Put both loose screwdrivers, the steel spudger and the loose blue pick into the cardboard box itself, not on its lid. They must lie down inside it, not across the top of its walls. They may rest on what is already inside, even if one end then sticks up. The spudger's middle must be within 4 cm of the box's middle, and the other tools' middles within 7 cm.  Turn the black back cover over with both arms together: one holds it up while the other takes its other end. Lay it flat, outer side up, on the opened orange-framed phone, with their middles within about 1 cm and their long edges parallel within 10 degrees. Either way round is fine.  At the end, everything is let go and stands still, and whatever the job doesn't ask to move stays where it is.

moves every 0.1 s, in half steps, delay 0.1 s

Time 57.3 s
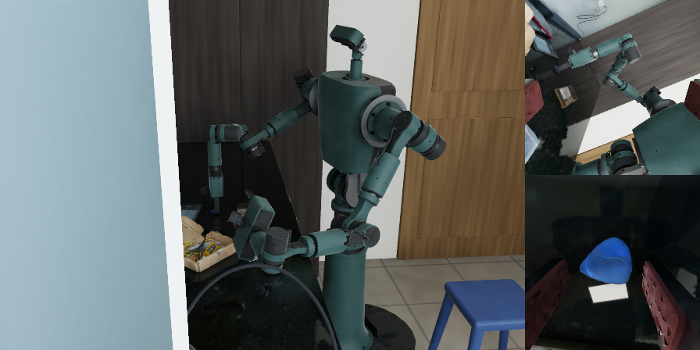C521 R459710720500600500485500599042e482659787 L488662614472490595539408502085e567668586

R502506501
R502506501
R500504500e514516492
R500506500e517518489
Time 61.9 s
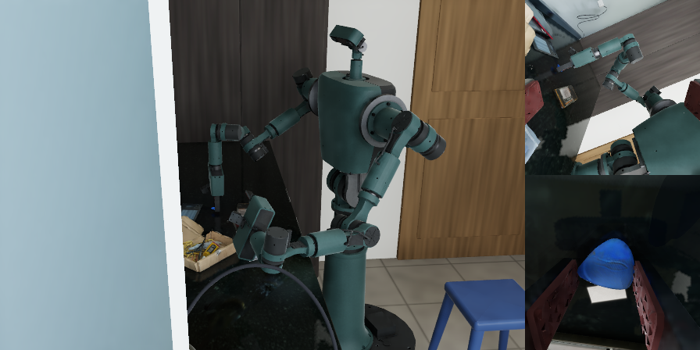C521 R460707719500600500484500599031e484660783 L488662614472490595539408502085e567668586

R499472463495494502500e513492466
R501472464495496502500
R501472464495496502500
R499472463494494504500
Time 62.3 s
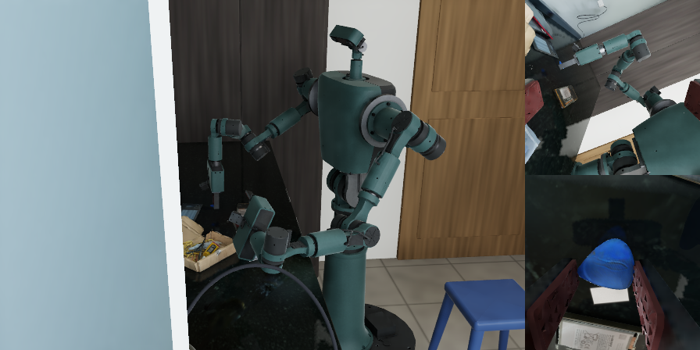C521 R459702711498600496480503598031e485657777 L488662614472490595539408502085e567668586

R499472463494494504500
R498472465495494502500e513488471
R500472466495494502500e516490468
R501472464495494502500
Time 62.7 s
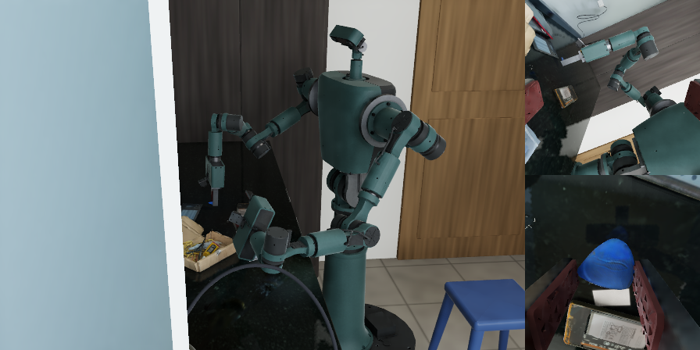C521 R459696704496600492476507597031e486654772 L488662614472490595539408502085e567668586

R501472464494494504500
R500484478
R500496494
hold
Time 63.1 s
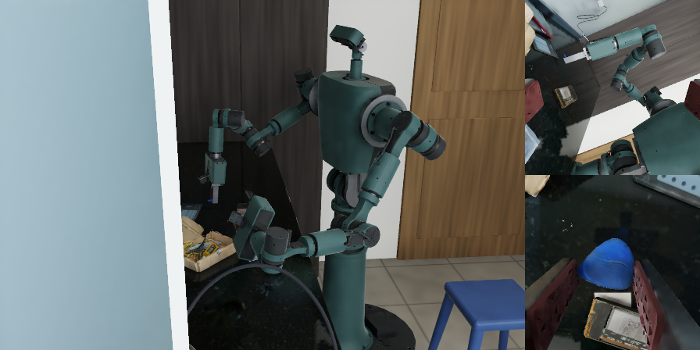C521 R459692698494599489473509596031e487651768 L488662614472490595539408502085e567668586

hold
R499502487497498503500
R498504476493494506500
R500504472493492508500
R501502481496496505500
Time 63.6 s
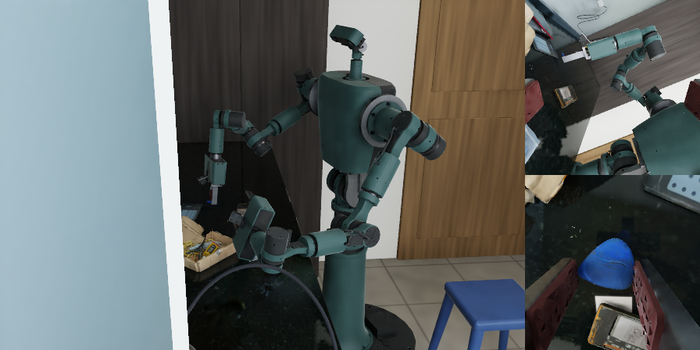C521 R459692694491598485469511594031e488652768 L488662614472490595539408502085e567668586

R498504482496496505500e518512487
R498504476493494506500e522516487
R502506471493494508500
R501504481496496505500
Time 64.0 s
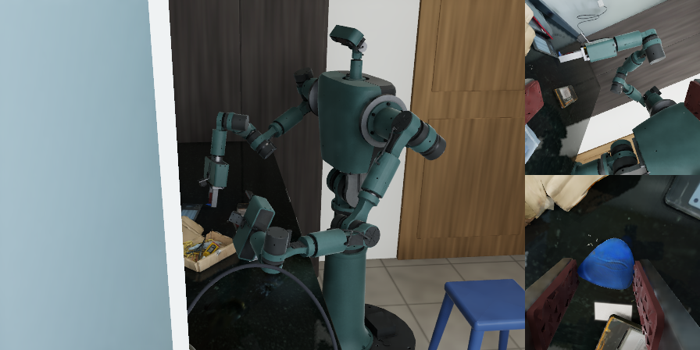C521 R458693690488597482465513593031e491653766 L488662614472490595539408502085e567668586

R501504481496494505500
R499504474493492508500
R500504472493494508500
R500504483496496505500e519512490
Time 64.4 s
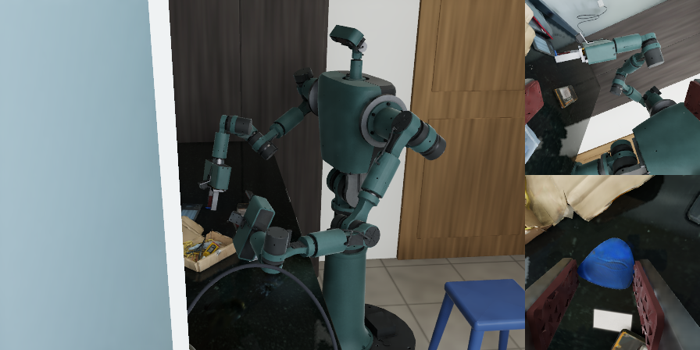C521 R458694686484596477461515591031e492655765 L488662614472490595539408502085e567668586

R501504481496494505500e521514489
R501506475493494506500
R500504470491494507500
R500502483494496504500
